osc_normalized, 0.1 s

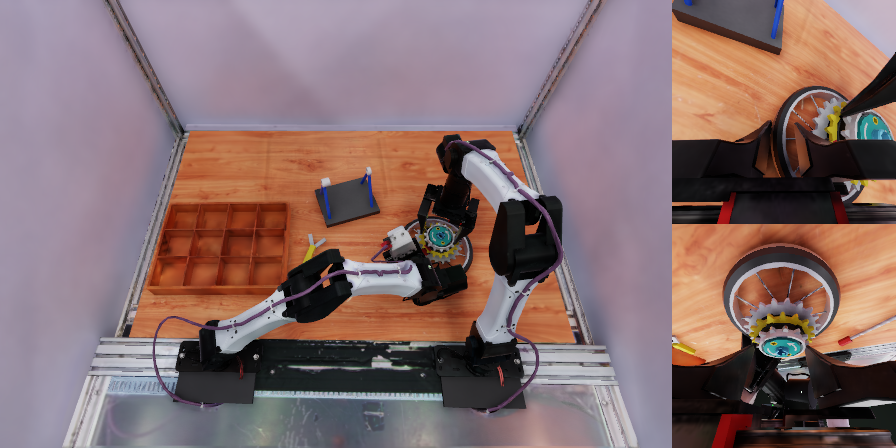R 298 -234 94, -8 2 -100, -34 -94 1, 82. L 273 -147 25, 90 20 -40, 35 -88 34, 39. Camera -181 8 936, 51 3 -86, 2 -100 -2

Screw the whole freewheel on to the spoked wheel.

[0.000, 0.000, 0.000, 0.000, 0.000, 0.000, -0.89, 0.000, 0.000, 0.000, 0.000, 0.000, 0.000, 0.11]
